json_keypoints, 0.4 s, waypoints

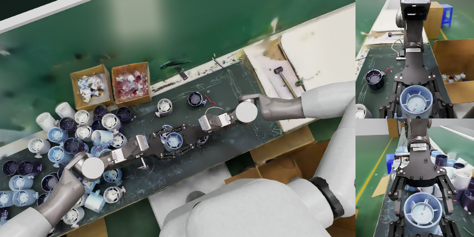R 268 13 137, 5 97 -26, 100 -6 -1, 56. L 269 14 167, -5 -94 -34, -100 6 0, 67. Camera 152 48 983, 21 -9 -97, -40 -91 0
{"right": {"points": [261.5, -103.2, 167.4, 229.9, 14.9, 137.2, 305.9, 10.4, 136.1]}, "left": {"points": [276.0, 126.1, 207.7, 225.9, 16.1, 166.7, 313.0, 11.0, 166.6]}}

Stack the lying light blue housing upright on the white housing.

{"right": {"points": [261.0, -113.0, 164.4, 237.7, 4.6, 133.9, 297.3, 1.0, 133.1]}, "left": {"points": [276.1, 126.9, 207.8, 224.5, 17.0, 166.8, 314.6, 11.7, 166.8]}}
